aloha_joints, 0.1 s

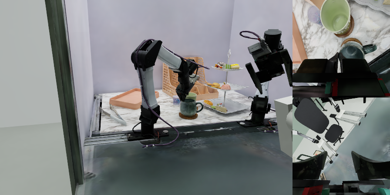R joints 140 61 62 -21 -5 27, -282 -91 297, -76 56 -34, 65 61 -45, 88. L joints -61 80 53 -27 -16 -2, 211 44 98, 52 -34 -78, -74 -64 -21, 6. Camera -875 492 478, 93 -19 -30, -20 -98 0
[-1.059, 1.404, 0.928, -0.473, -0.283, -0.027, 0.07, 2.445, 1.069, 1.082, -0.361, -0.084, 0.464, 1.00]

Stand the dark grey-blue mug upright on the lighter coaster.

[-1.058, 1.403, 0.933, -0.473, -0.285, -0.025, 0.00, 2.445, 1.069, 1.082, -0.361, -0.084, 0.464, 1.00]
